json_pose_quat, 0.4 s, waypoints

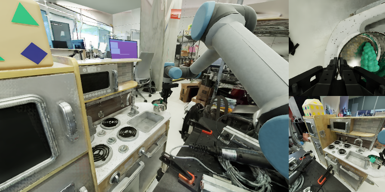R 667 -410 107, 0 0 -100, 31 95 0, 6. Camera 229 398 484, 59 -72 -36, -76 -65 4
{"arm": {"position": [0.667, -0.410, 0.107], "rotation": [0.003, 0.156, 0.988, -0.002], "gripper": 0.006}}

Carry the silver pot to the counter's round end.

{"arm": {"position": [0.653, -0.443, 0.097], "rotation": [-0.002, 0.167, 0.986, 0.000], "gripper": 0.000}}
